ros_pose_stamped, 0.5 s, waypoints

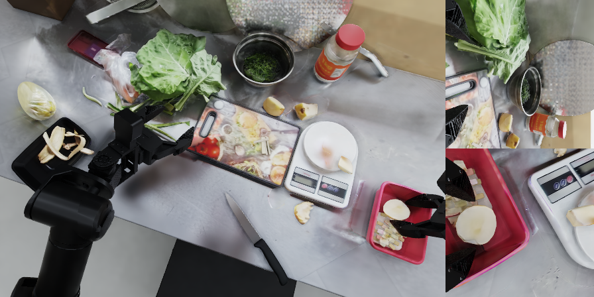R 432 -341 37, 9 29 -95, 87 -49 -6, 70. L 477 295 124, 85 -26 -45, -30 -95 -1, 92. Camera 234 96 771, 28 9 -95, 32 -95 0
right_pose: {position: {x: 0.4318, y: -0.3411, z: 0.0370}, orientation: {x: -0.855, y: -0.497, z: -0.112, w: 0.102}}
right_gripper: {position: 0.0701}
left_pose: {position: {x: 0.4772, y: 0.2951, z: 0.1241}, orientation: {x: 0.841, y: -0.134, z: 0.519, w: 0.074}}
left_gripper: {position: 0.0924}

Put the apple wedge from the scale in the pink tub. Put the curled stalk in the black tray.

right_pose: {position: {x: 0.4444, y: -0.3202, z: 0.0802}, orientation: {x: -0.850, y: -0.506, z: -0.111, w: 0.097}}
right_gripper: {position: 0.0694}
left_pose: {position: {x: 0.4811, y: 0.3695, z: 0.1137}, orientation: {x: 0.874, y: -0.261, z: 0.400, w: 0.093}}
left_gripper: {position: 0.0523}
